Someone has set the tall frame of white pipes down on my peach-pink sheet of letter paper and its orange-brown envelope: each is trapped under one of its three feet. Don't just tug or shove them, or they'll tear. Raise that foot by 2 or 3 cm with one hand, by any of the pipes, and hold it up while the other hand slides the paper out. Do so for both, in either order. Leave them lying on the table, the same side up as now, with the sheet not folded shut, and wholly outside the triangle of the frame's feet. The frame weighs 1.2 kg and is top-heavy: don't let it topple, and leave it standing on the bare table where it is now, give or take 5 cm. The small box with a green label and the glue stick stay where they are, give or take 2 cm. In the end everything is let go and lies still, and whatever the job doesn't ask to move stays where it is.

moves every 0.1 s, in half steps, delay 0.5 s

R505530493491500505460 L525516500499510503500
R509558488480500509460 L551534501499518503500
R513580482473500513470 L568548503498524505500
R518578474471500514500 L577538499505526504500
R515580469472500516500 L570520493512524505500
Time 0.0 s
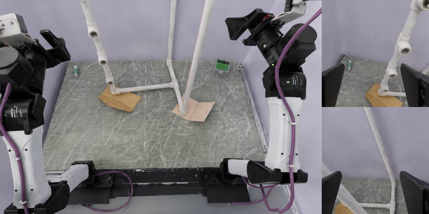C558 R564588383470481594588533535086 L420595364482495598597484517086

R513578470472500516500 L565514494515522506500
R511584471472500516500 L565518498512522505500
R512584473470498516500 L567522502512524505500
R513584474470498516500 L565522503512524505500
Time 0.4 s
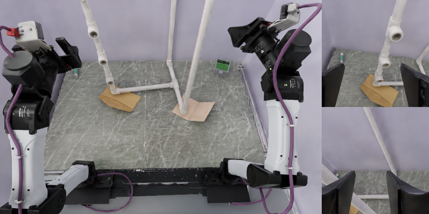C558 R566597383471490595587539531045 L429605366493503600599485508086

R513584474470498516500 L567524502512524505500
R511584474470498516500 L572520501512524505500
R508582473470498516500 L572516499513526502500
R507582471470498516500 L572518501513524502500
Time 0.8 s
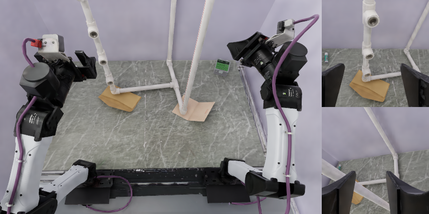C558 R568611379472503596584549523045 L441612365508502600599488492086

R509584470470496516500 L569520501512524500500
R509584470470496516500 L571520500512526500500
R510584472470496516500 L573518500512528500500
R505584472470496516500 L578520500512530500500
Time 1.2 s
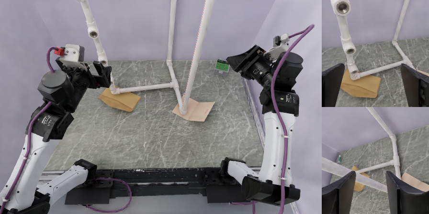C558 R571625376472516595580558514045 L453621366523504597597491478086

R504582470472496516500 L582522500510532501500
R506584469472496516500 L587526500510534501500
R506582469471496514500 L587526500510534501500
R507580471473496513500 L586524498512534500500
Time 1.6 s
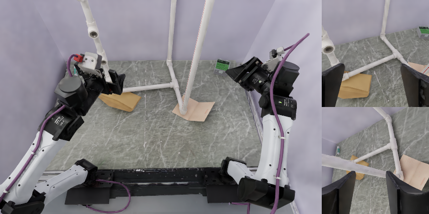C558 R574639372471529591575566503045 L464629366534505594594493466086

R505584472473494513500 L589522499511532499500
R506590474471494514500 L588522502511530499500
R506594474469494515500 L588520502510530497500
R503594480473492513500 L587520504510528497500
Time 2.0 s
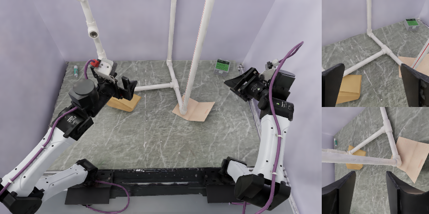C558 R576653369469541585569571491045 L475637366547507588588495454086

R498594485477492513500 L586518507510526497500
R496592489479492512500 L588516506511524496500
R495582496486494508500 L587518509511522496500
R497570506492494507500 L588518511511520496500
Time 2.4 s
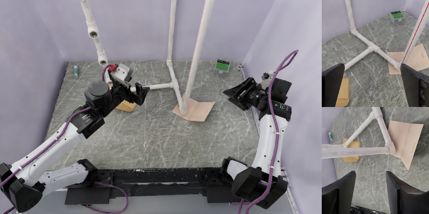C558 R577666366466552579564574479045 L488645366558509581581496442086

R498560513497496504500 L586516514510518494500
R495558519 L585512517512516493500
R491556521503496501500 L584502520513514490500
R490552524503496501500 L581488519515514490500
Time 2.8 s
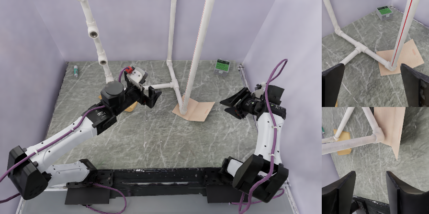C558 R577682363461562568559574467045 L500653368567511574574497433086

R492534523 L563468515516510487500
R495528524 L554454516516508487500
R494524522 L549450514516506487500
R493526520 L549456514516506487500
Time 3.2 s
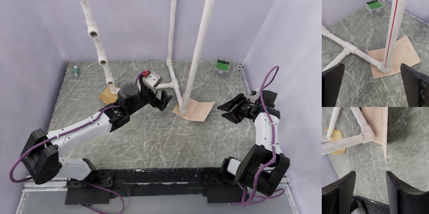C558 R577693363459565565556573462045 L512663371571515569570498428086

R494526517 L544466512512504489500
R497520515 L535470510510504490500
R498516513 L529464511510502490500
R497514511 L527458512512502489500
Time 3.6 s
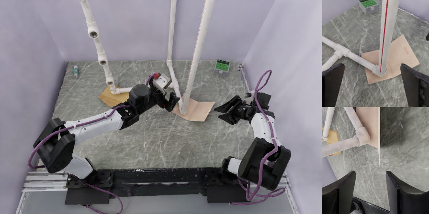C558 R576700365458564564556574463045 L521668373574515566567498426086

R494514510500500500500 L528460510512502489500
R494514510 L528464510510502490500
R496514509 L525464509511502491500
R497510506 L521462509511502491500
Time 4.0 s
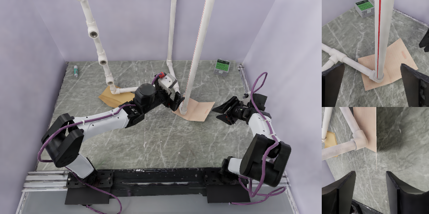C558 R575704367458564564557574463045 L526670375575514565566498425086

R497506504 L517458506510500490500
R497504502 L514458504510500490500
R497504502 L513458502510502490500
R497504502 L511458503510500490500
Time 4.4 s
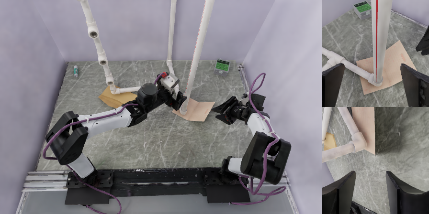C558 R575706368458564564556574463045 L529670376575513564565498424086

R497504502 L510458506510500490500
L509464504510500492500
L506476503506500494500
L503490501
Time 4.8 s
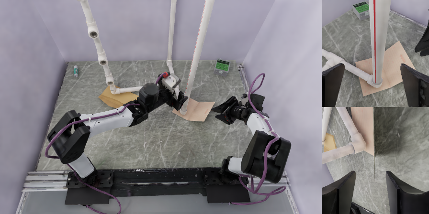C558 R575706368458564564556574463045 L530670376576513564565498424086

hold
L498504501
L498504501
L498504501
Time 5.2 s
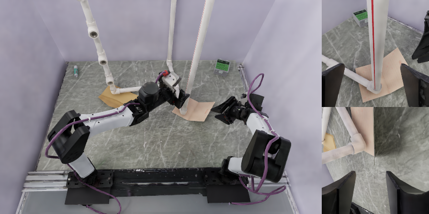C558 R574707369458564564557574463045 L531666376576507564564498424086

L500504500
L500504500
L500504500
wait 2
R494512510500500500488 L514502508501500502476
R487526521500500500488 L529502518501502502475
R482534530500500500491 L539504524498502501483
R484532534 L538508523
R492520534506504499500 L529508516
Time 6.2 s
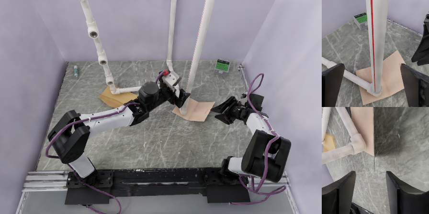C558 R574707369458564564557574463045 L531665377576506564565499424086

R499506528508504498500 L517506506
R500504525506504499500 L514506504
R499504523506502499500 L514508504
R498508522 L517508506
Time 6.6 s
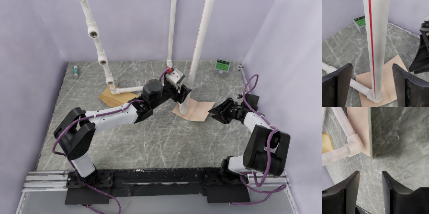C558 R571712370456565562557573462033 L535664380576505564565499424061

R497508520 L517510506
R497506520 L515510506
R496506518 L513508507
R497504515 L509508504
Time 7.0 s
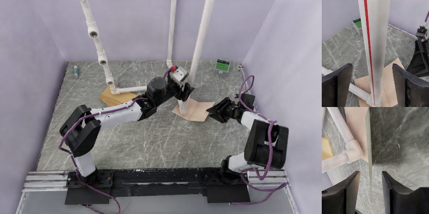C558 R570714373457565563556574463033 L539664382576505564564499423061

R500500512 L504508500
R502498508 L501510497
R503496505 L501508497
R502498503 L501508497
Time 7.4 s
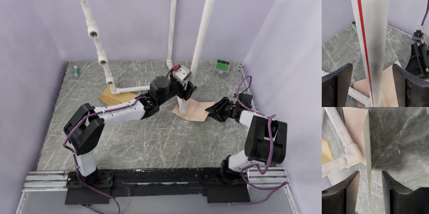C558 R569716375457565563556574463033 L541665384577505564564499423061

R502498503 L501508497
L501508497
L499506498
hold
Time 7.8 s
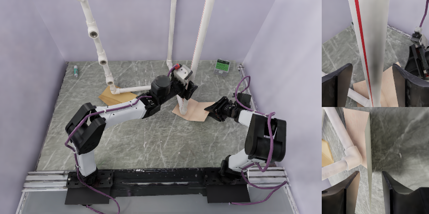C558 R569717377457564564556574463033 L542665384577506564564499423061

hold
hold
L500502500500500500460
L500500500500500500460
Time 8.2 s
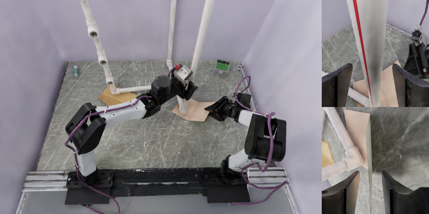C558 R569717377458564564557574464033 L542665384577507564564499423061

L500500500500500500460
L498502501500500500475
L498502501501500502475
L498500501501500502476
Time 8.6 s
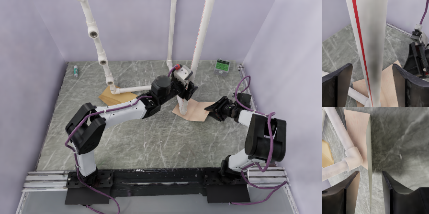C558 R569717377458564564557574464033 L542665384577507564564499423055

L498500501
hold
L496490505499500498490
L493478508496500497490
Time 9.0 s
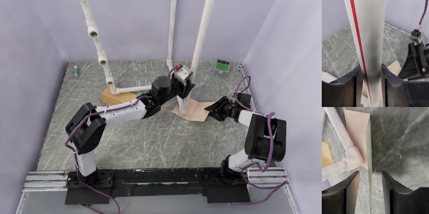C558 R569717377458564564557574464033 L542665384577507564564499423025

L487470505495504496490
L484462495493508495490
L476456495493508492490
L472448490492510490490
L473450492491508489490
L477450492493506488490
L483452494495504487490
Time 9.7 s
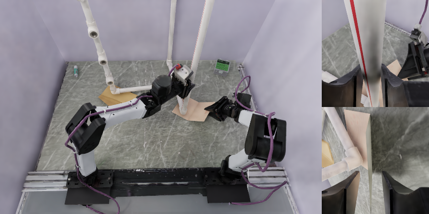C558 R569717377458564564557574464033 L543665384577508563564499423025

L484454493496502489490
L485454494496502489490
L485454494498502488490
L488456495498502488490
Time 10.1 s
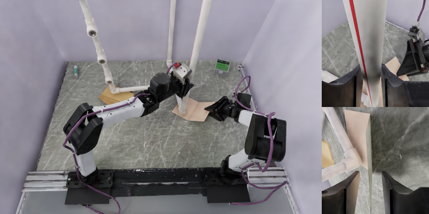C558 R569717377458564564557574464033 L541665383579511561561498421025

L493462495498500488490
L498468497501498490490
L503474496502498492490
L505478497502498492490
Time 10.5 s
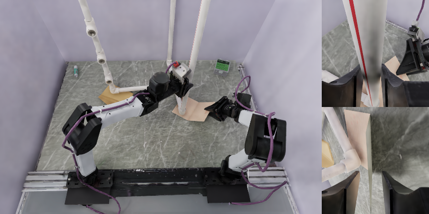C558 R569717377458564564557574464033 L540664383579511560560497420025

L505478497502500492490
L505480497503500494490
L504482500503500494490
L504484500503500494490
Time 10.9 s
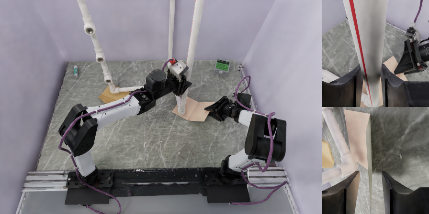C558 R569717377458564564557574464033 L538662383580511559560494420025

L503484501504500495490
L503486501504500495490
L504488500
L504488500
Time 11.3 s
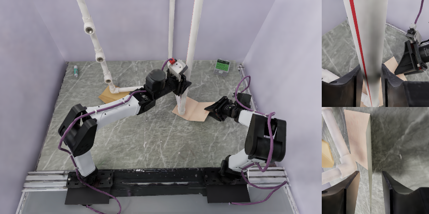C558 R569717377458564564557574464033 L538661383579511560561493421025

L504490500
L504490500
R498496501500500500467 L503488496503504496490
R498496501500500500467 L502486495503504496490
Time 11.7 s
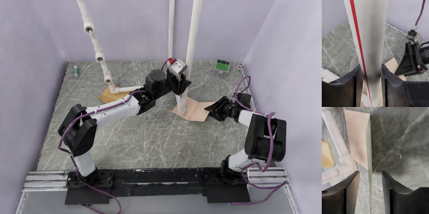C558 R569717377458564564557574464033 L538661384579510561562492422025

R498496501500500500480 L501484493503506496490
R498496501 L500482491502506495490
R498496501 L500482491503506496490
R498496501 L501482490503506496490
R515494485 L501482490503506496490
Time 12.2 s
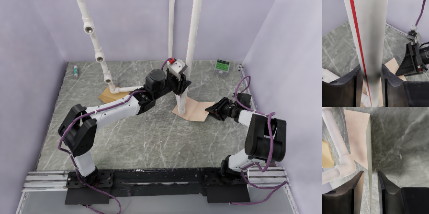C558 R569717377458564564556574464010 L538661384579510561562492422025

R530494467 L500482491502506495490
R546494447 L500482491503506496490
R556496432 L500482491503506496490
R549504423498494501500 L500482488503506496490
R533512420497490504500 L501484490503506496490
R517516424496488505500 L502484492503506496490
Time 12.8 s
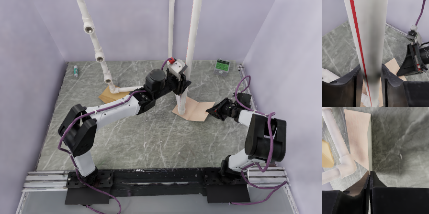C558 R569716377458564564556574463001 L538661384579510561562492422025

R499516441497486506499 L502488495
R494512448498488505499 L503490496
R494510453499488507499 L503492498
R501508456501492506499 L503492498
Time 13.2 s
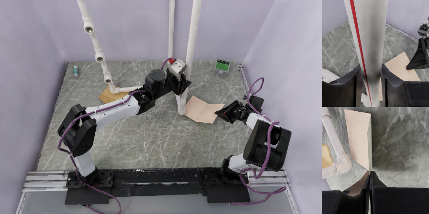C558 R580714372463564567556573462001 L538660383579510560561492421025

R500506459501492506499 L503492501
R496506463501492506499 L504492500
R494504464501492506499 L503492501
R495502466501494506499 L503492501
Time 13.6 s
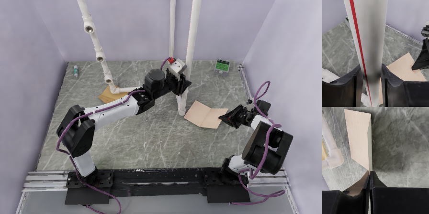C558 R584715366461565565557572462001 L537660382580510559560491420025

R495502471504494507499 L503492501
R491500475504494507499 L503492501
R488500482504494507499 L503492501
R486500483504494507499 L501492502
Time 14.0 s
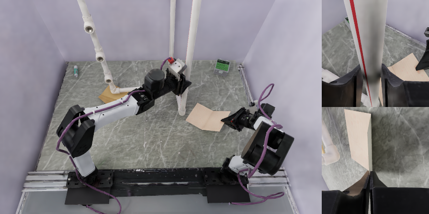C558 R586715362461566564558572461001 L538660382580510559560491420025

R485500485504494507499 L501492502
R485500485504494507499 L501492502
R486500487501496506499 L501492502
R489502488 L501492502
